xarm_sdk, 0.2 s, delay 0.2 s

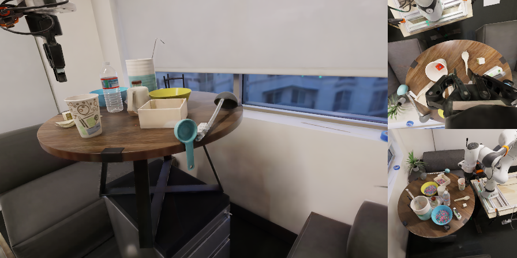R 353 95 166, 2 -1 -100, 22 98 -1, 38. Camera 95 -598 223, 73 57 -37, 60 -80 -6
arm.set_servo_cartesian([352.6, 95.3, 166.4, -179.7, 1.4, 167.3])
arm.set_gripper_position(366)

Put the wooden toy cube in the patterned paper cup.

arm.set_servo_cartesian([385.2, 213.2, 123.9, -180.2, -0.3, 176.6])
arm.set_gripper_position(508)
